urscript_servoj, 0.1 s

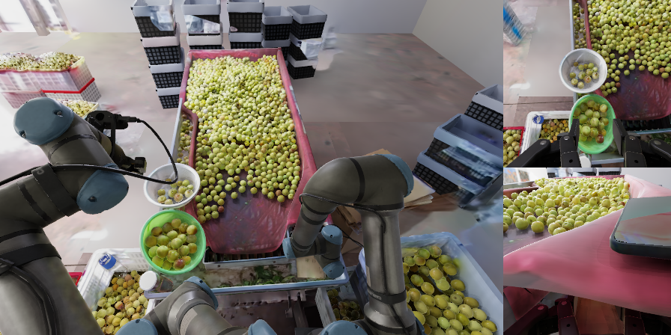R joints -81 -137 -131 -115 -96 176, 543 -269 29, 90 24 -37, 27 -96 3, 47. L joints -46 -54 -110 -86 72 40, 372 308 577, 48 -1 -88, 0 -100 1, 45. Camera -81 -9 1083, 68 -2 -73, 0 -100 2
servoj([-1.4098, -2.3886, -2.2819, -2.0134, -1.6816, 3.0666]) # right
rq_move(118) # right
servoj([-0.8045, -0.9414, -1.9140, -1.5029, 1.2558, 0.7053]) # left
rq_move(125) # left

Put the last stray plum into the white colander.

servoj([-1.4103, -2.4004, -2.2769, -1.9996, -1.6830, 3.0697]) # right
